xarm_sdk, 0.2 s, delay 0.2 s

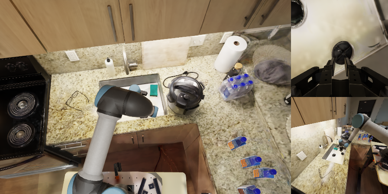R 633 -100 125, -6 -13 -99, -35 -93 14, 22. Camera 39 -131 1501, 45 0 -89, -1 -100 0
arm.set_servo_cartesian([633.3, -100.0, 125.0, 171.7, 0.3, -20.9])
arm.set_gripper_position(215)

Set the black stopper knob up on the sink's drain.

arm.set_servo_cartesian([630.9, -86.2, 62.0, 169.7, 0.0, -22.5])
arm.set_gripper_position(218)
